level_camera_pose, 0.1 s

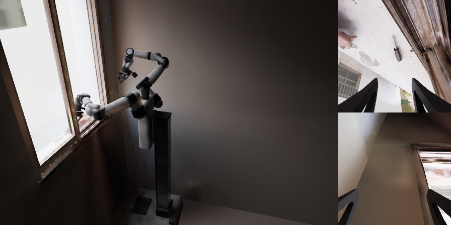R -394 675 1933, -29 95 12, -27 5 -96, 89. L -715 874 1568, -24 93 -29, 69 -5 -72, 45. Camera 1017, 0 45 89, 100 0 0
R401669733471595512473505404089 L321719642476593471569495428045

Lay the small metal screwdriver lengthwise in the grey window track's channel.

L317721643481593469579495439042
